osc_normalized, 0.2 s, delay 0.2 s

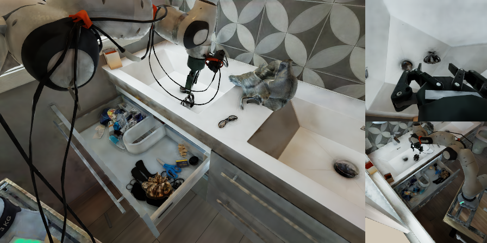R 726 -195 -20, -3 18 -98, -99 -12 1, 83. Camera 101 -487 447, 62 35 -70, 44 -89 -5

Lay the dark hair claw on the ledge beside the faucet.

[-0.004, 0.017, -0.092, -0.008, -0.003, -0.017, -0.99]
